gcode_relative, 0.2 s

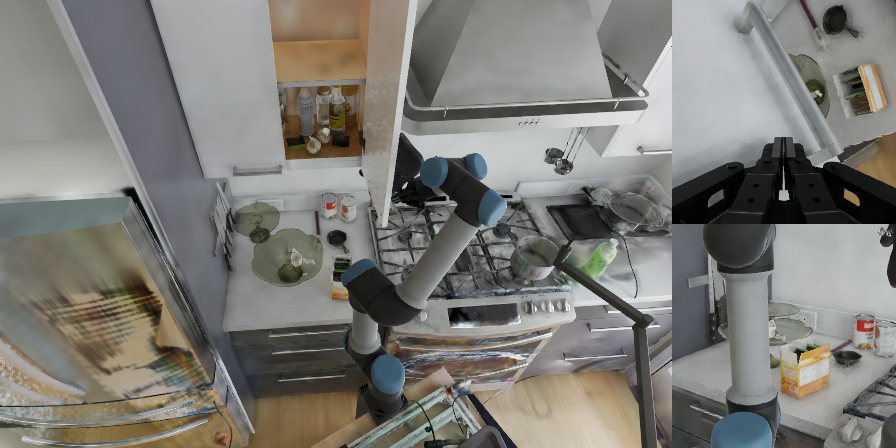R 309 -182 590, 58 39 -71, -59 -39 -71, 1. Camera -434 442 1503, 59 -32 -74, -48 -88 0

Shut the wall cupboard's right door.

G91 G1 X1.3 Y4.4 Z0.1 A0.0 B0.0 C0.0 S0.4
